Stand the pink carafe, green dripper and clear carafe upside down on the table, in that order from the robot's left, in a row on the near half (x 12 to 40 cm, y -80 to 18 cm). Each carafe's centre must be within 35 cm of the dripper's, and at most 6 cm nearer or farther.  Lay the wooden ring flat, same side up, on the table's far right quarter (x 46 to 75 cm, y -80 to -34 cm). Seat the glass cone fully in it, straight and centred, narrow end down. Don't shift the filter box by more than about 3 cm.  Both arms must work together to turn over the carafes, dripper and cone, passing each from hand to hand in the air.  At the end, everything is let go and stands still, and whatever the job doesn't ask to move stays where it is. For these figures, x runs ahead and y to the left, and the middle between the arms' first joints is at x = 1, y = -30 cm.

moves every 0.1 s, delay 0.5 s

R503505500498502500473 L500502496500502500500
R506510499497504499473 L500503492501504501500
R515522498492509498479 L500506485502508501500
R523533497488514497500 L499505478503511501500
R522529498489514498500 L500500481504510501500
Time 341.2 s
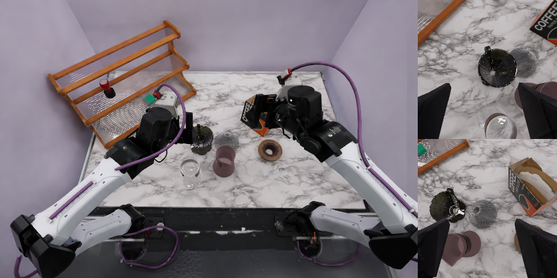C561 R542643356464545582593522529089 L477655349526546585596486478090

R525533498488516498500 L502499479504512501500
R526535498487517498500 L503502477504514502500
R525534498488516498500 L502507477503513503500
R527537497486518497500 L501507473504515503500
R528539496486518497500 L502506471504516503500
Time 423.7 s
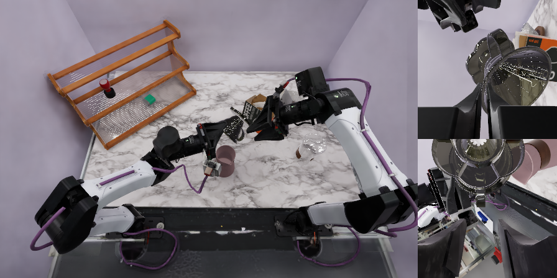C561 R533643335421561511559579487044 L516646343595497530508599487005

R493509508500503499500
R493510507501503499500
R491510506501503499500
R492510506501503498500
R495507506501503498500
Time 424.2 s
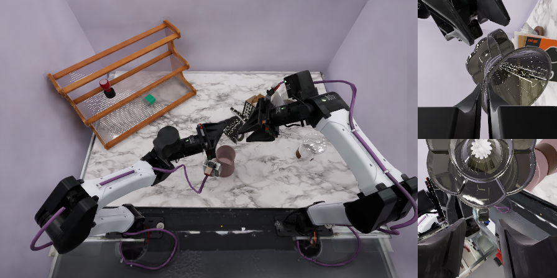C561 R528646336421560511559580485044 L516647343595497530507599487005

R497505507501503498500
R499505506501503499500
R499505506500503499500
R499504505501503499500
R499503504
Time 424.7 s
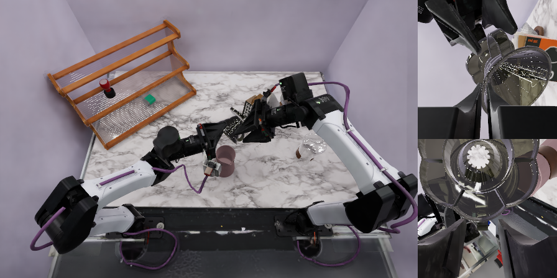C561 R526649336421560511559580485044 L516647343595497530507599487005

R499503503
hold
hold
hold
hold
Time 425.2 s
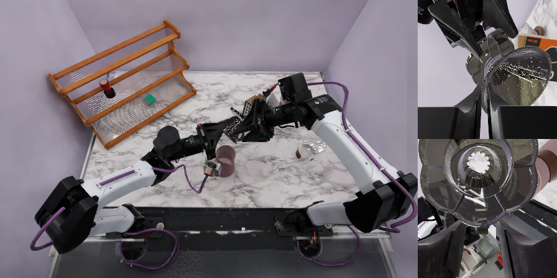C561 R526649338422561513559579484044 L516647343595497530507599487005

R500499498
R500499498
R500499498
hold
hold
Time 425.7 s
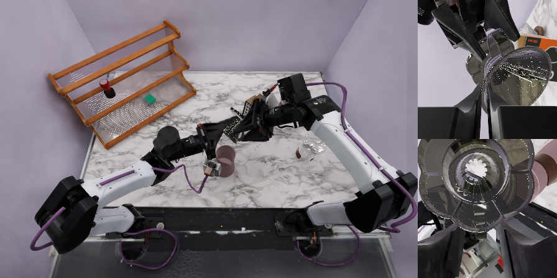C561 R525650338422561514559579484044 L516647343595497530507599487005

hold
R501499499500500500460
R501499499500500500460
R501499499500500500467
R501499499500500500490
R501499499500500500490
R501499499500500500490
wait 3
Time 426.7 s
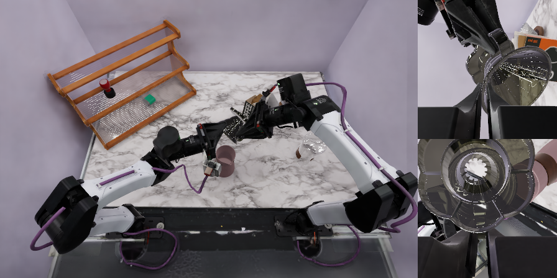C561 R525650338422561514559579484011 L516647343595497530507599487005

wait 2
L499499500500500499540
L499499501500500499540
L499500501500500500540
L500502500499500500523
R499498502 L501503499499501501519
R499498502 L501503499499501501511
R499498502 L500503500
R499498502 L500503500
R499498502 L500503500
R499499502 L500503500
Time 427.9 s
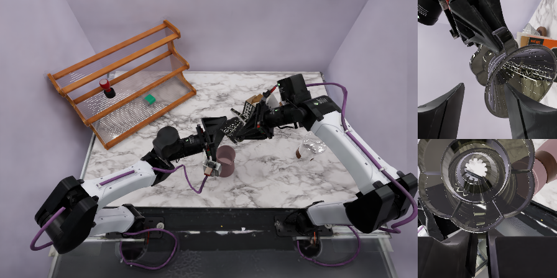C561 R526650338423562514560578483011 L516646343595496530508599488058

R499499502 L500503500
R503499501502499499490 L497503497
R506499501504499498490 L493503494
R515501500508499495490 L482502487
R522503499511498492490 L472501479
R531507497515498488490 L467506476495499501500
R535513496517497485490 L471510478491499501500
R536521495517497483490 L482520486482499503500
R536529495517497481490 L490530494475499504500
